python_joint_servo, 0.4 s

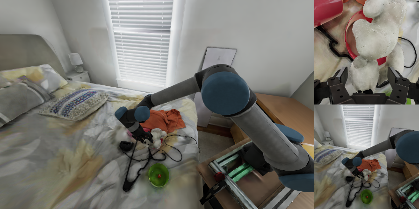R joints -135 -37 71 -95 -99 88, 380 517 68, -22 -45 -87, -59 -65 48, 66. Camera -61 661 696, 75 -35 -57, -41 -91 3
arm.servo_j([-2.354, -0.653, 1.244, -1.663, -1.730, 1.529])
arm.gripper.move(0.066)

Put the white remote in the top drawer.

arm.servo_j([-2.352, -0.692, 1.144, -1.522, -1.730, 1.529])
